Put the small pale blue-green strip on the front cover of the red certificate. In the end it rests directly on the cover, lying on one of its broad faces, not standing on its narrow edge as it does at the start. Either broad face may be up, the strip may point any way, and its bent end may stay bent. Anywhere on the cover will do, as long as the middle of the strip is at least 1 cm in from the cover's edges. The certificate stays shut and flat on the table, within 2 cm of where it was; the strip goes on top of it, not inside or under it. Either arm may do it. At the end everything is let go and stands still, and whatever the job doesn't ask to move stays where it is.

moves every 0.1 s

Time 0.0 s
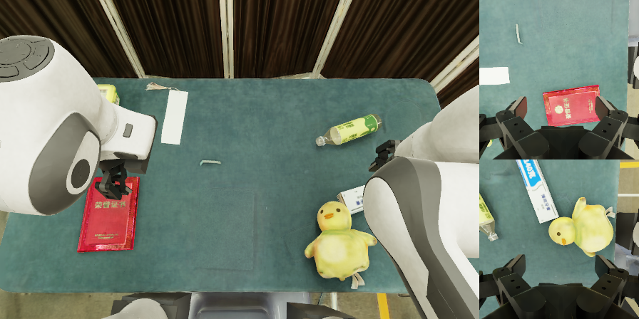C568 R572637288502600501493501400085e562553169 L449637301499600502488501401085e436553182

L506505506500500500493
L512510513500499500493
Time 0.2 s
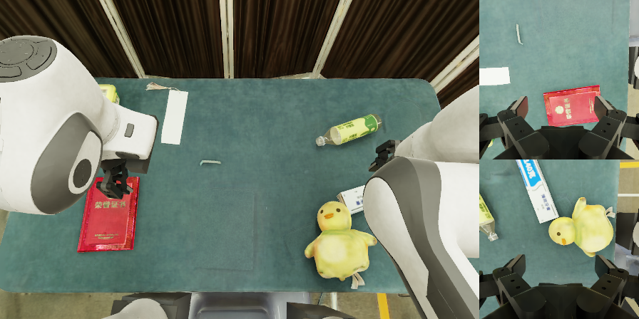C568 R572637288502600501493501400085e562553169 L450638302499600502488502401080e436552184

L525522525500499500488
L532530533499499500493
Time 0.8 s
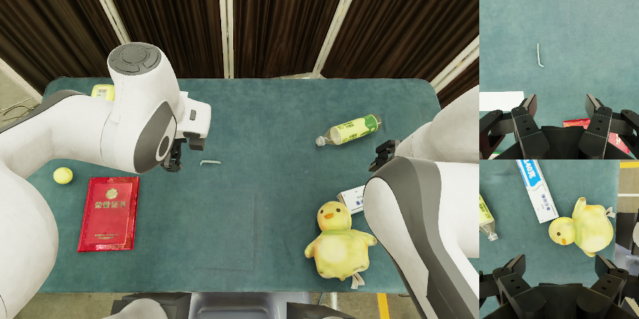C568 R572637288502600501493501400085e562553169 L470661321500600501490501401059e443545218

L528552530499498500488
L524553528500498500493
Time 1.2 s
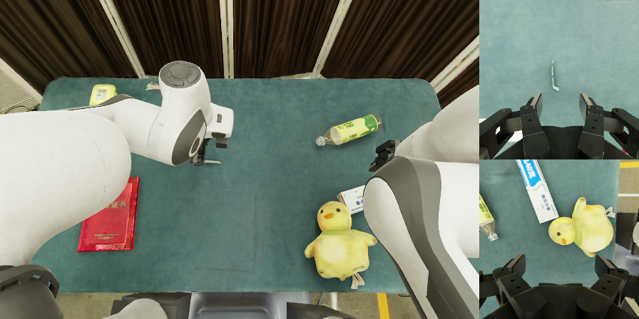C568 R572637288502600501493501400085e562553169 L479684331500600500492500400045e448549244

L509543512500499500492
L506536509
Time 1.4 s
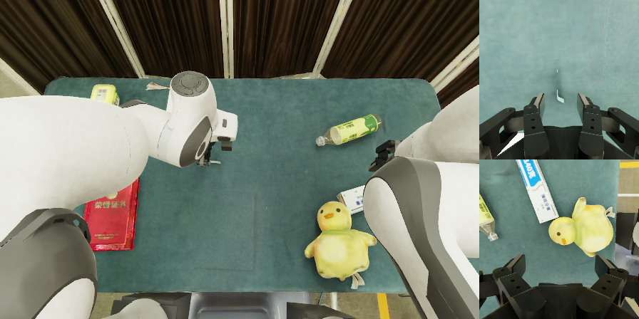C568 R572637288502600501493501400085e562553169 L481693333500600499492499400040e450552252

L502521505
L501513503500499500500
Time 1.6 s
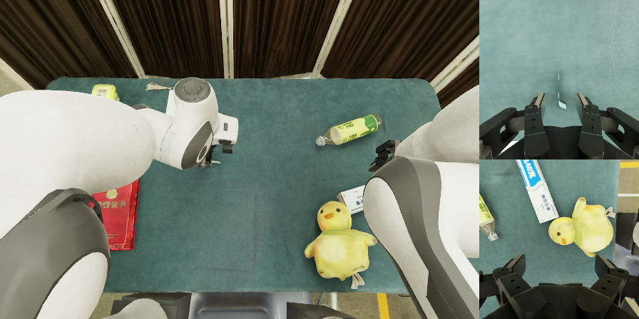C568 R572637288502600501493501400085e562553169 L482697333500600499492499400039e450554256

L500505502
L500502502
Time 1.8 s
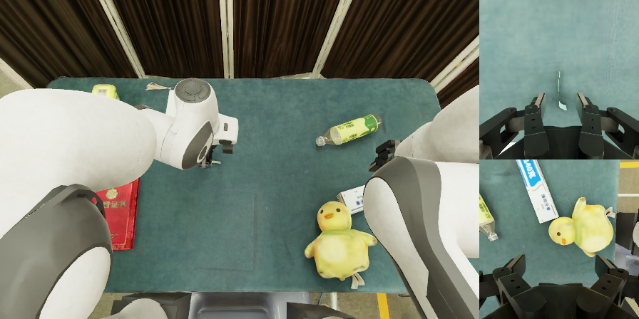C568 R572637288502600501493501400085e562553169 L482698333500600499493499400039e450555256

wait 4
L500506501500499500494
L500512501500499500494
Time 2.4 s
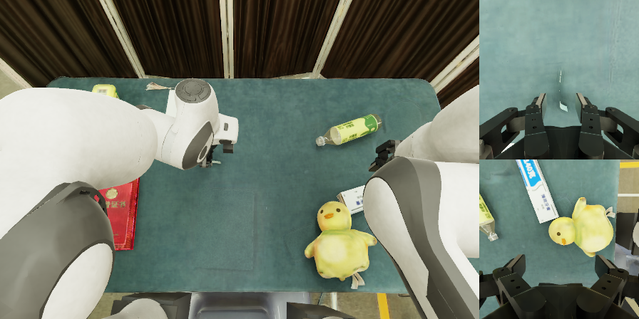C568 R572637288502600501493501400085e562553169 L482699333500600499494499400035e451555258

L500517501500500500491
L500518501501500500495
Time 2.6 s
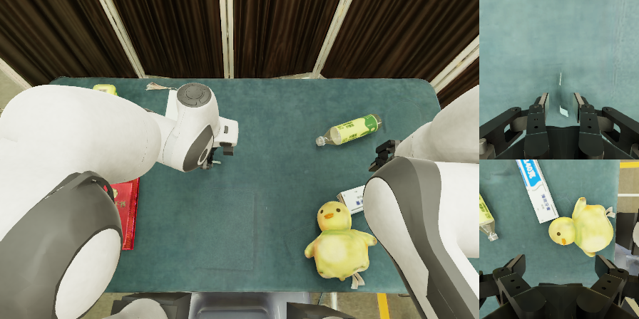C568 R572637288502600501493501400085e562553169 L482703334500600499494499400030e451557260

L500513501501500501494
L500510500
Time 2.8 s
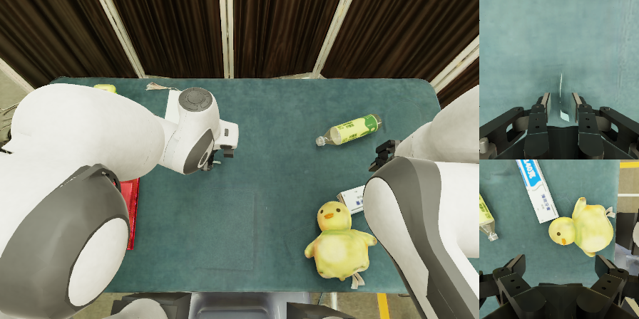C568 R572637288502600501493501400085e562553169 L482705334500600500494500400028e452558262

L500505500500500500472
L500503501500500500474
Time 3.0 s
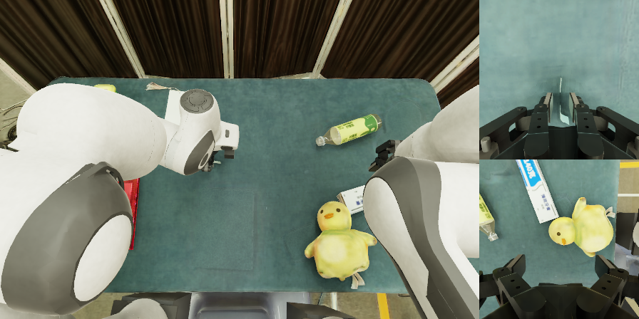C568 R572637288502600501493501400085e562553169 L482707333500600500494500400018e452559263

L499502501500500500478
L500501501500500500486
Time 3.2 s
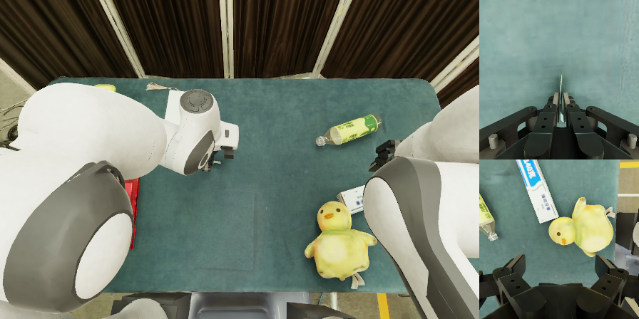C568 R572637288502600501493501400085e562553169 L482707334500600500494500400005e452559263

L500500500500500500495
hold
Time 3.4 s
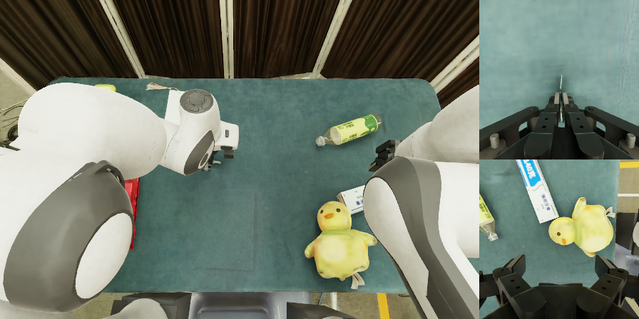C568 R572637288502600501493501400085e562553169 L482707334500600500494500400002e452559263

L500495500
L500490500
L498479499
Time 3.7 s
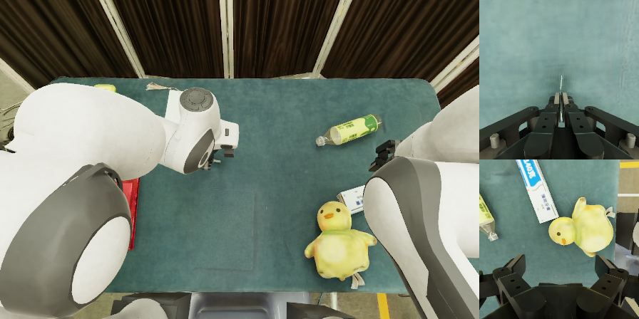C568 R572637288502600501493501400085e562553169 L482705334499600500494500400002e452558261

L497471497
L494472494
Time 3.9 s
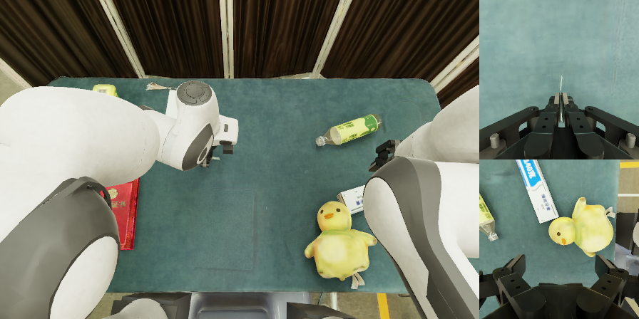C568 R572637288502600501493501400085e562553169 L481698334499600500494500400002e451555257

L491478492
L494491494
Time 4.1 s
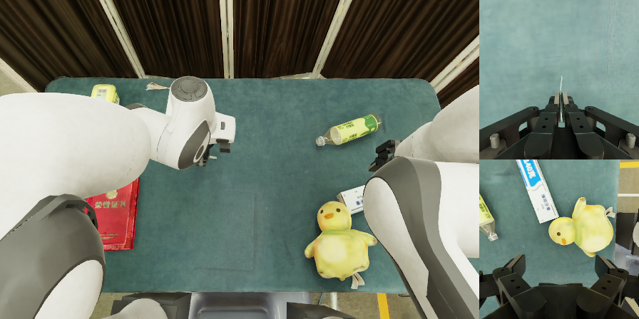C568 R572637288502600501493501400085e562553169 L479695333499600500494500400002e450553253

L498497497
L502500499
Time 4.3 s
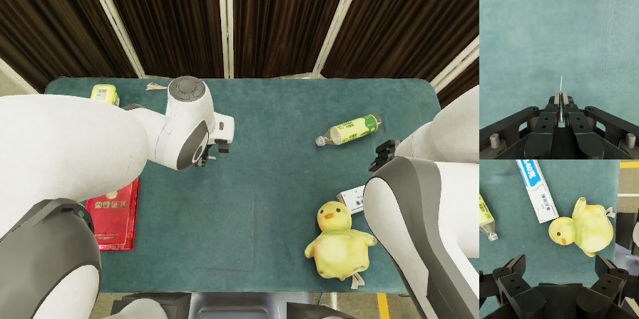C568 R572637288502600501493501400085e562553169 L479695332499600500494500400002e449553253

hold
hold
hold
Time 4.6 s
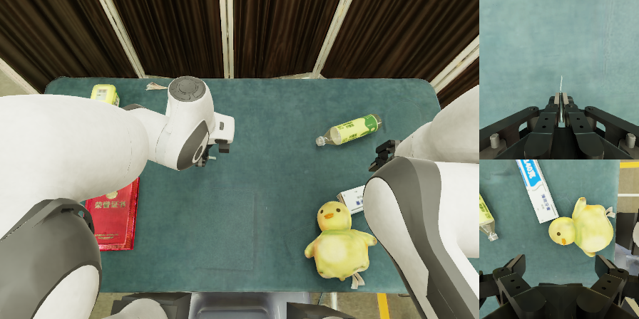C568 R572637288502600501493501400085e562553169 L479695332499600500494500400002e449553253

L491499494496501500498
L481499489493503501498
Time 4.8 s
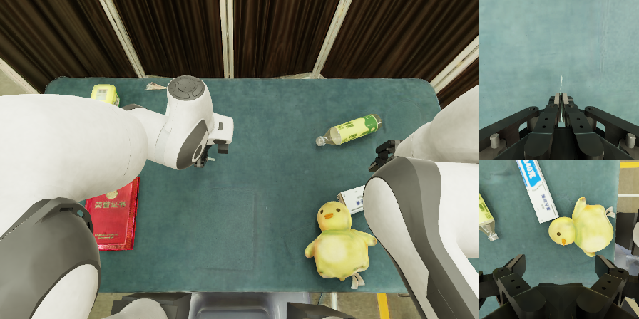C568 R572637288502600501493501400085e562553169 L477695331499600496492496400002e449553253

L463496481490504502498
L453495474488504502498
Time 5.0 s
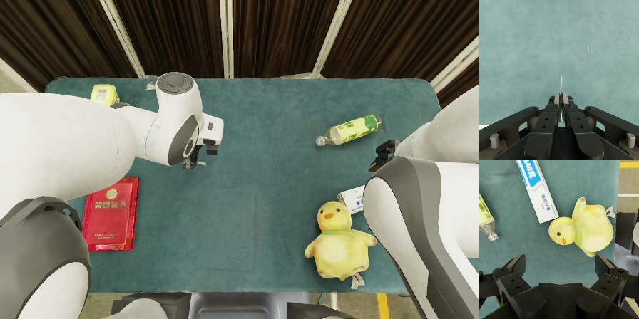C568 R572637288502600501493501400085e562553169 L469694327497599488490488401002e447552251

L443496467486505502498
L441497468485505502498
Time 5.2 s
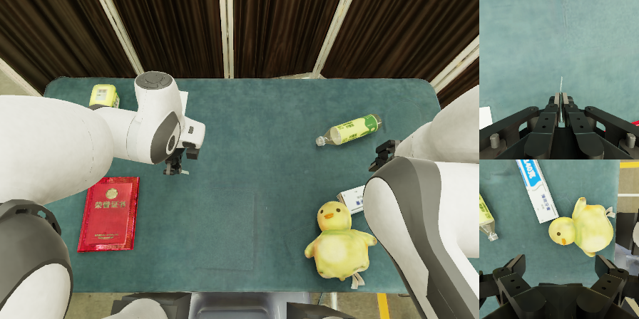C568 R572637288502600501493501400085e562553169 L456694320495597478486477404002e444551249

L441499468484506503498
L441500468484507504498
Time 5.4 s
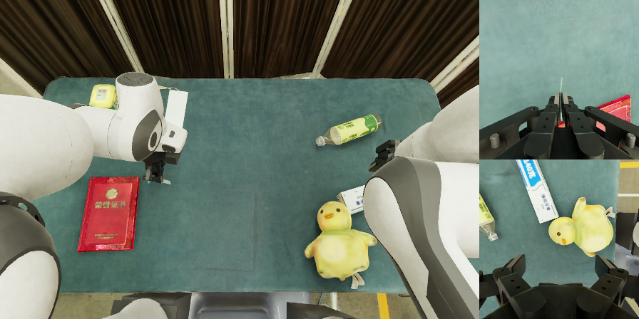C568 R572637288502600501493501400085e562553169 L444694313492594466483465408002e442551249

L441503469484506504498
L441506469485506503498
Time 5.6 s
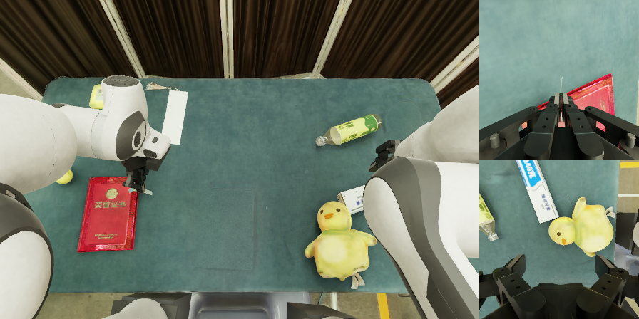C568 R572637288502600501493501400085e562553169 L431694306488589456480454413002e439551251

L445510472486506503498
L449511474487505503498
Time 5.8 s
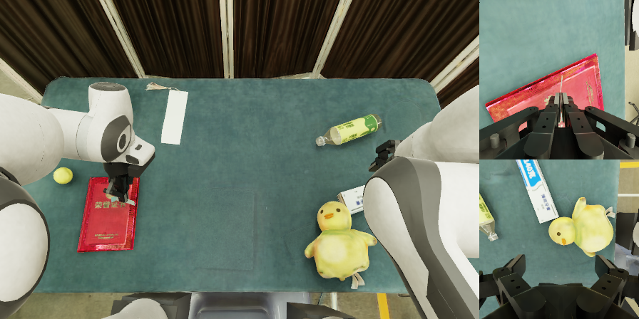C568 R572637288502600501493501400085e562553169 L420697299484584448477445419002e437553254

L460515480488504503498
L468517485490504503498
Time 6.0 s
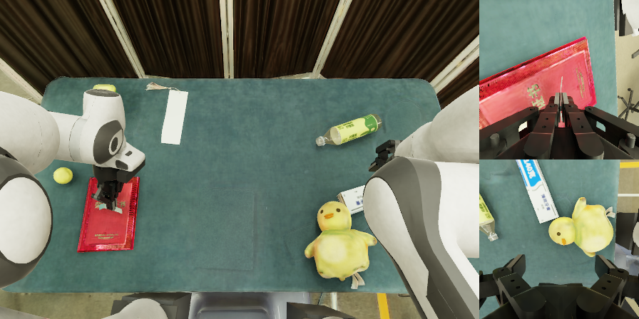C568 R572637288502600501493501400085e562553169 L412700295482579441476438425002e435556259

L480517491495503502498
L489514495
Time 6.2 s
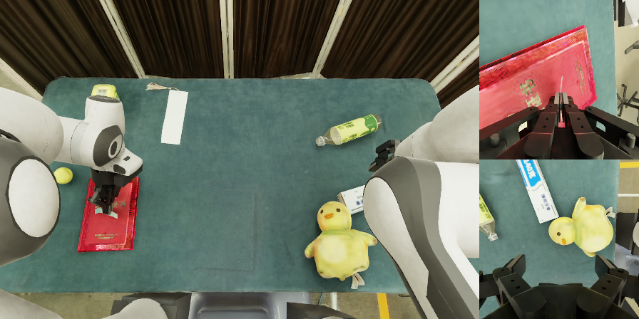C568 R572637288502600501493501400085e562553169 L409703294480576439476435428002e434558262

L495508499
L497505499
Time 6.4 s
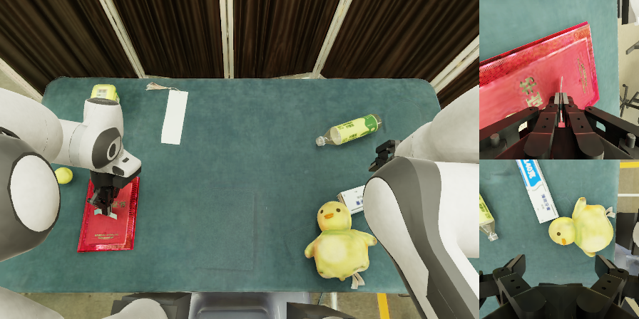C568 R572637288502600501493501400085e562553169 L408705293480577439476436427002e434558263

L499502500
hold
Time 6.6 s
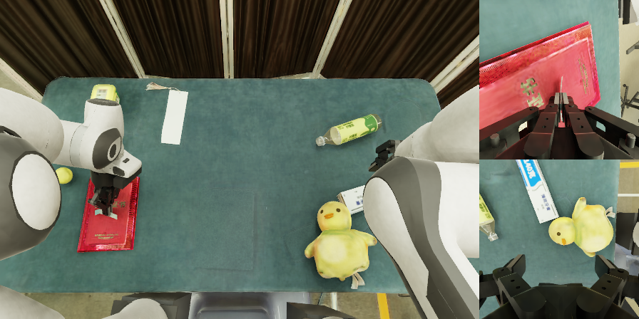C568 R572637288502600501493501400085e562553169 L408705293480577439476436427002e434559264

hold
hold
L499499501499500500514
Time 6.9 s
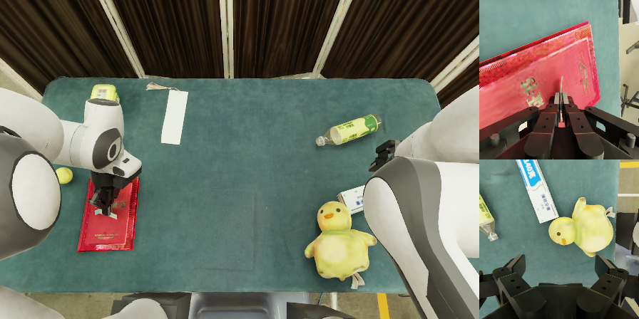C568 R572637288502600501493501400085e562553169 L408705293480577439476436427003e434559264

L500497501499500500508
L501496503499500500515
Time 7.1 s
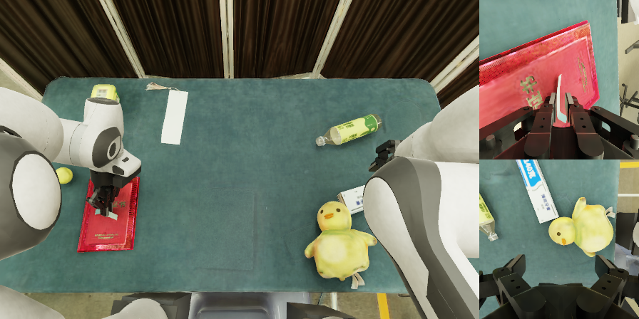C568 R572637288502600501493501400085e562553169 L407705294479576439476435428013e434559264

L502495505500500500508
L504492508500500500519
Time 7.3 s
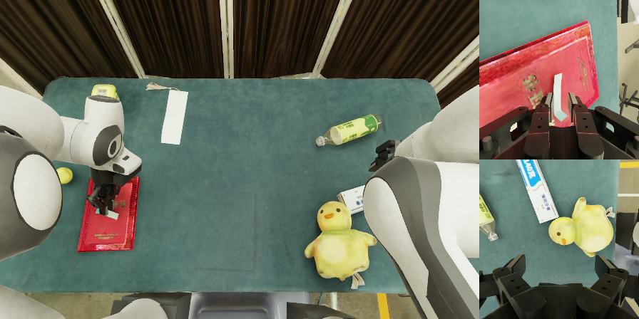C568 R572637288502600501493501400085e562553169 L408704295479576439476436428020e434559264

L505489510500500500512
L506482512503500499527
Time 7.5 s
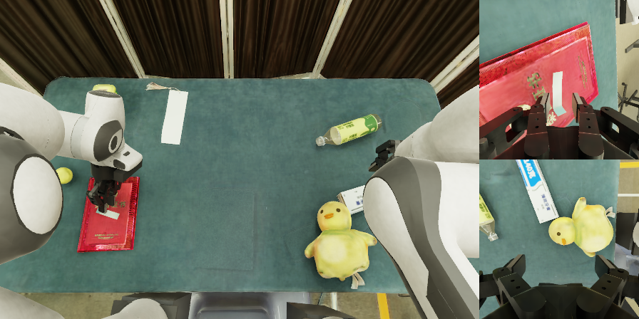C568 R572637288502600501493501400085e562553169 L409701298479577440476436427031e435558262

L505477512506500497519
L504466510509500496533
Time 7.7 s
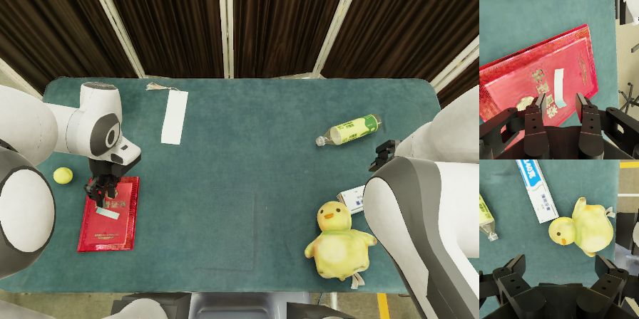C568 R572637288502600501493501400085e562553169 L409696301480580444474441424042e435555257

L505460509510499496527
L506458508510500496535
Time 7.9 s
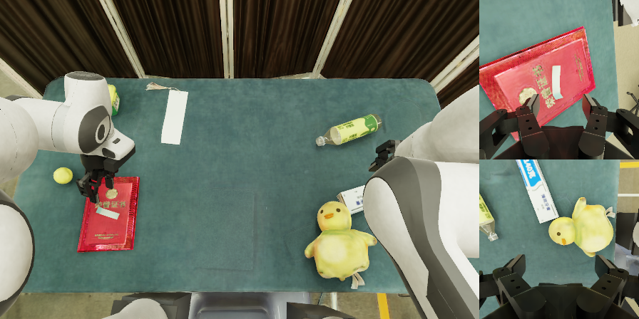C568 R572637288502600501493501400085e562553169 L410687303483585451473448419058e435550249

L505460507510500496527
L503471504509500496522
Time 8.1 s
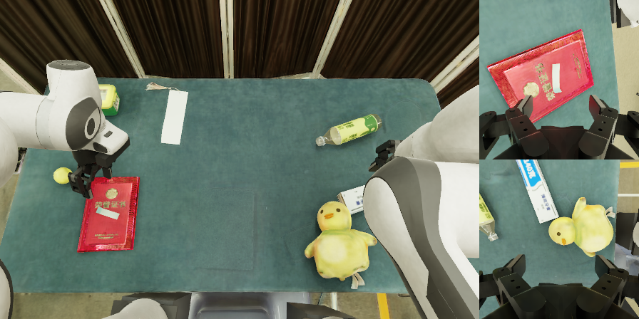C568 R572637288502600501493501400085e562553169 L411679305485589457472454416075e436547240

L502479502507500497514
L502492500504500498506
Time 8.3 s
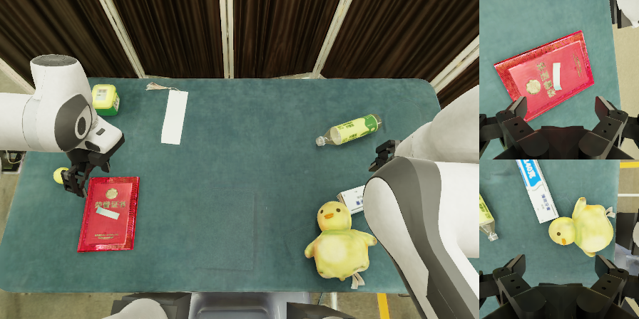C568 R572637288502600501493501400085e562553169 L411675305486591461471459414085e436546235

L502499500
L502502499
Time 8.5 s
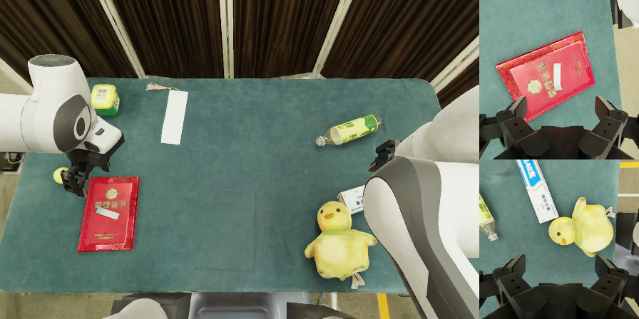C568 R572637288502600501493501400085e562553169 L411675305487591461471459414085e436546234

L501502499
hold
hold
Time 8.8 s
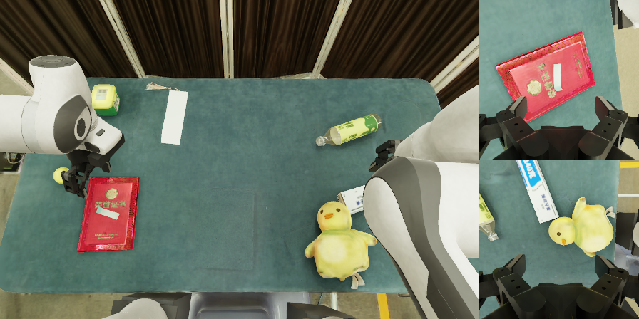C568 R572637288502600501493501400085e562553169 L412675305487591462471459413085e436546234

hold
hold
